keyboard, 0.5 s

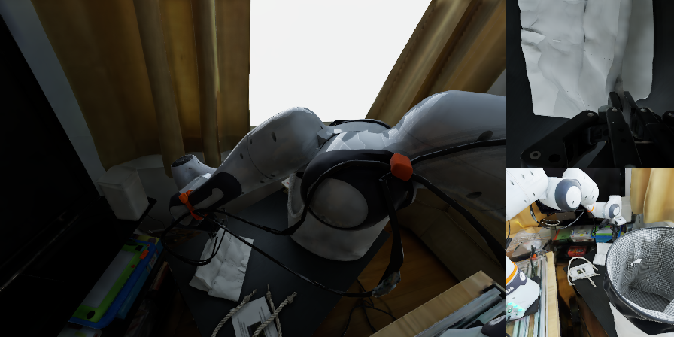R -120 672 460, 20 98 -6, -94 21 26, 9. Camera 794, 3 60 80, 100 -6 0

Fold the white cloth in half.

> x9
